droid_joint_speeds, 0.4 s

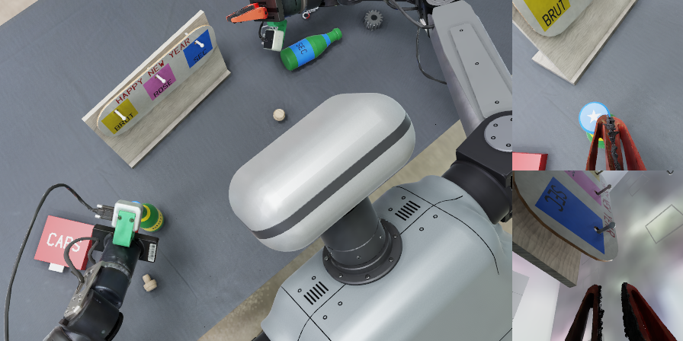R joints 10 140 -118 -69 67 -82, 522 -191 199, 19 95 26, -67 -7 74, 13. L joints -19 104 -26 58 48 -39, 328 206 193, 53 -53 -66, -78 -62 -13, 0. Camera 90 121 1064, 18 -15 -97, -64 -76 0

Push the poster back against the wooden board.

[-0.06, -0.47, 0.84, 0.26, -0.72, 0.69, 0.86, 0.06, 0.41, -0.05, 0.48, 0.34, -0.45, 1.00]
